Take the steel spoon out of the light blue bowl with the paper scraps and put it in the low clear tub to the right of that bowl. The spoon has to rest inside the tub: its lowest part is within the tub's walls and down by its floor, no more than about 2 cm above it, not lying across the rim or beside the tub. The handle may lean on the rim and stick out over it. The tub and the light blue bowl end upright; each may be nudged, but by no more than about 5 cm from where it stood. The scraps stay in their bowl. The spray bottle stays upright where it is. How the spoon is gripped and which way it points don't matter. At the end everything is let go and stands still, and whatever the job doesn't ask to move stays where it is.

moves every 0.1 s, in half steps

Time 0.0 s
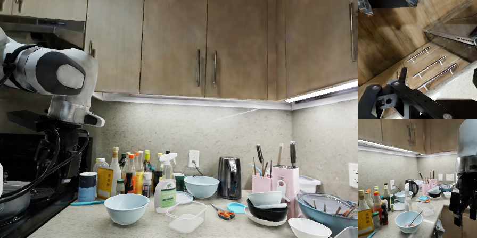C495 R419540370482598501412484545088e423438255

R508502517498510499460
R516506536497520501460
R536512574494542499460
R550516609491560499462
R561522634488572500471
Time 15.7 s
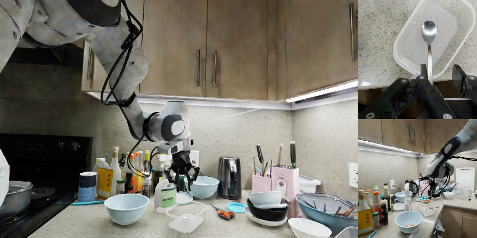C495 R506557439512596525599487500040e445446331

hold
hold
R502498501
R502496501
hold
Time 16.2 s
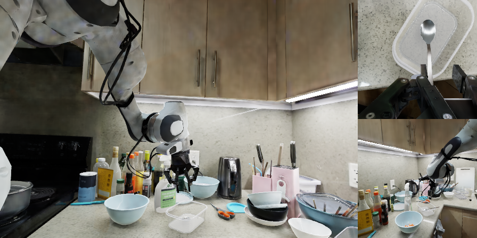C495 R506557439514596525599486499040e444445330

hold
hold
hold
hold
hold
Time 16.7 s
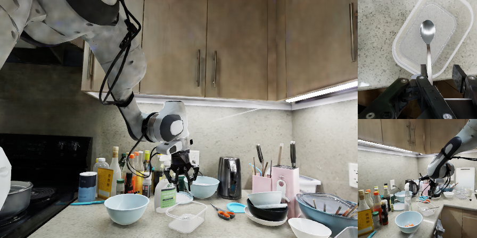C495 R506557439514596525599486499040e444445330

hold
hold
hold
hold
hold
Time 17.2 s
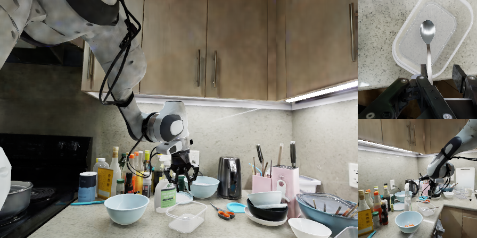C495 R506557439514596525599486499040e444445330

hold
hold
hold
hold
hold
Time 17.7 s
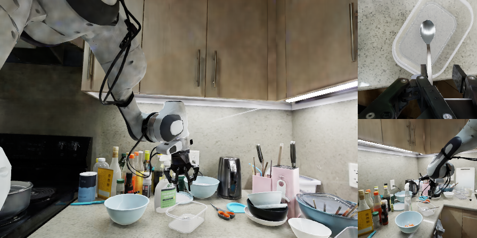C495 R506557439514596525599486499040e444445330

done
